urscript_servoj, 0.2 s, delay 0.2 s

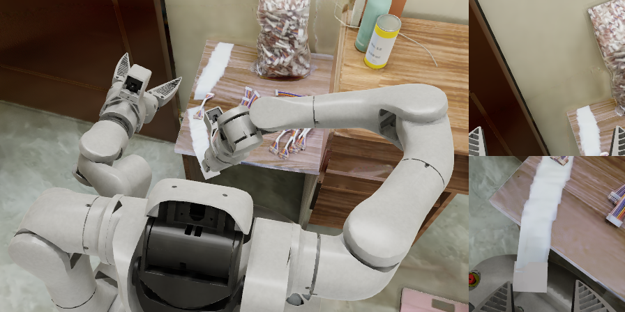R joints 15 -29 -107 -121 134 -24 -63, 398 70 60, 29 21 -93, 60 -80 1, 58. L joints 86 -3 22 -167 93 72 -70, 467 232 313, 93 1 -37, -11 -95 -30, 119. Camera -240 -88 1174, 51 9 -85, 18 -98 0
servoj([0.2572, -0.5050, -1.8735, -2.1054, 2.3463, -0.4180, -1.1037]) # right
rq_move(133) # right
servoj([1.4961, -0.0450, 0.3791, -2.9219, 1.6200, 1.2652, -1.2133]) # left
rq_move(3) # left

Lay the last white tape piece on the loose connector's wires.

servoj([0.3390, -0.4309, -1.9883, -2.1468, 2.3839, -0.2264, -1.0909]) # right
rq_move(130) # right
